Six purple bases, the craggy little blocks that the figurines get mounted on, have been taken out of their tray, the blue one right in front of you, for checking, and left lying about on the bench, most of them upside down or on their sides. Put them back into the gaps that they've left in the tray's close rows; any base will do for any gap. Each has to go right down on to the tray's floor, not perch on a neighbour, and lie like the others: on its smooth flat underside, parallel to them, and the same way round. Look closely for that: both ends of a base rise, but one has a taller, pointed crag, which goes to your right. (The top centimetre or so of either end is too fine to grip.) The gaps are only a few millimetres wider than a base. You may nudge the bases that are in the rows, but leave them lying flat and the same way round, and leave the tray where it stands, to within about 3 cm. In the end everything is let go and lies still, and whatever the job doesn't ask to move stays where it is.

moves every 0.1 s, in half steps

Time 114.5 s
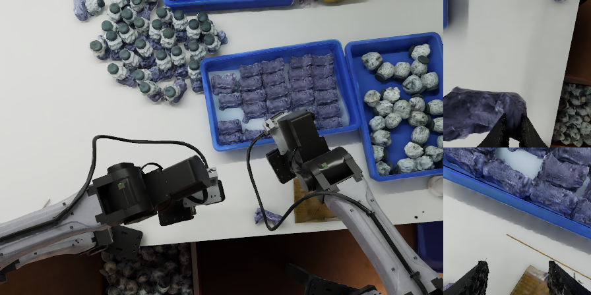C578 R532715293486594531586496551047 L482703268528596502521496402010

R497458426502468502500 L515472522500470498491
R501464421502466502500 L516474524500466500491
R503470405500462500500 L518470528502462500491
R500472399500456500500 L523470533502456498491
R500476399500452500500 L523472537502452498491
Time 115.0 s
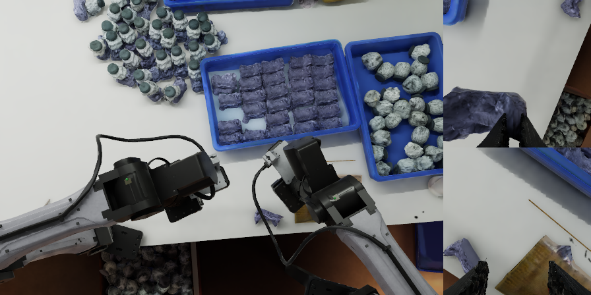C578 R534714276483595525574496567047 L484700272525597506541495409010

R498482415500456502500 L523476535502458498491
R497494420500454502500 L526478539502454500491
R493502420500448502500 L531478544504448499491
R490516427501446504500 L538478553504442499491
R485524437503446506500 L540482557506438499491
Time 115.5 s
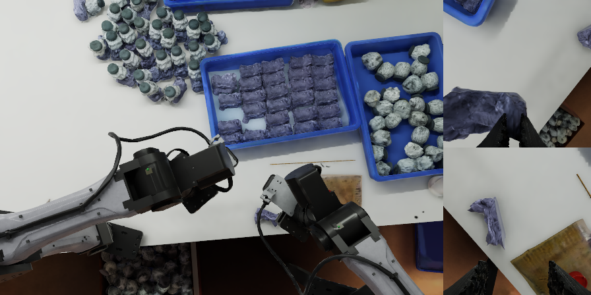C578 R535720260480597515554498584047 L488698277519597511564496424010

R480534458503456508500 L545488560506438497491
R473536478505464509500 L545492562508436497491
R473522492507474509500 L550496566508436497491
R477510497505484507500 L554498567510436497491
R480498501505488507500 L559502570510436497491
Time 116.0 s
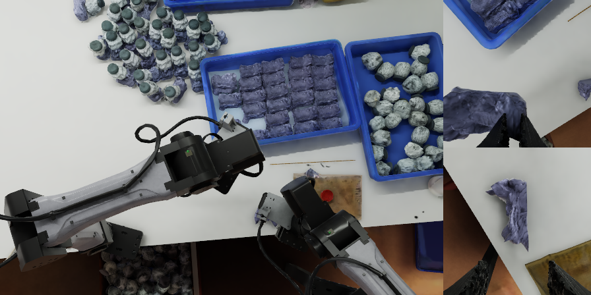C578 R535728254479597509542500591047 L497700286513598518587498450010

R482492503505490507500 L559506572512434496491
R484488502505492507500 L561512574512434498491
R484488500503492508500 L561516576514434498491
R486488500503492508500 L542510557512452498491
R486488498503492506500 L538512557512454498491
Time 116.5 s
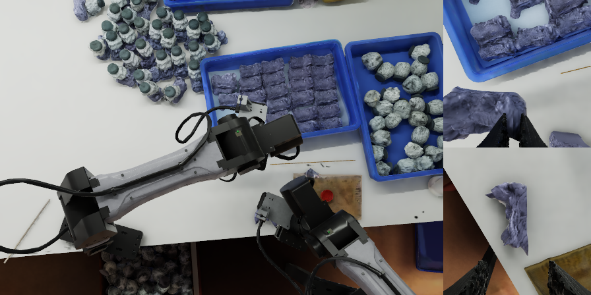C578 R534729255478597510541500591047 L509704295505597524598499481010

R488488500503492506500 L543512561514452498491
R490488499503494504500 L545510558514458498491
R494490503 L545524558512460500491
R495490505 L540526553512464500491
R497490505 L544522556514466498491
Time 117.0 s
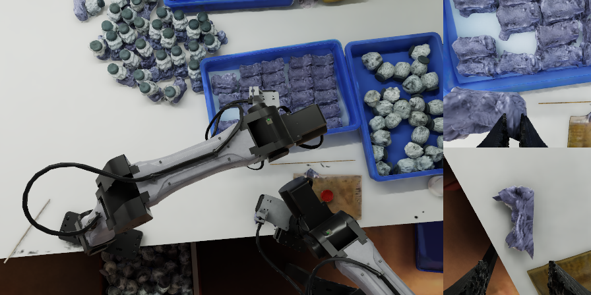C578 R533729254477597509538501593047 L519709303502596528600497502010

R497490505 L529518544512472500491
R497490505 L519520538510478501491
R497490505 L515520532508482501491
R497490505 L515522532508486501491
R499492504 L515522532508488501491
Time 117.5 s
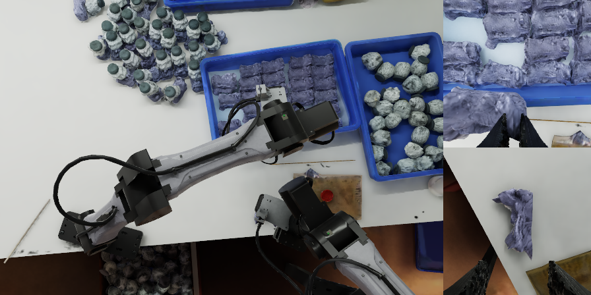C578 R533728254476597510537500593047 L524713306500595530599496511010

R500496502 L512520531508488501491
L514514530510490499491
L514512530510490499491
L512514527508492501491
L512518527508494501491
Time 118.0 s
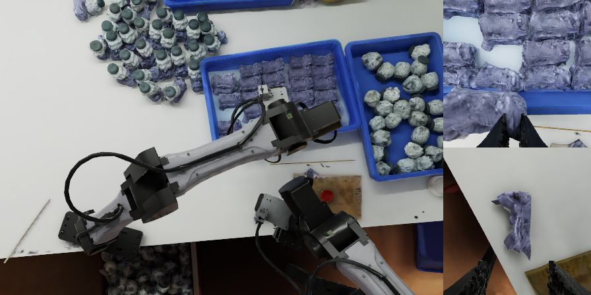C578 R533727255476596510537500593047 L525715307499595530599497514010

L507518523506496501491
L505514523508496501491
L507512523508496501491
L507512523508496501491
L507512523508496501491
L507510523508496501491
L507510523508496501491
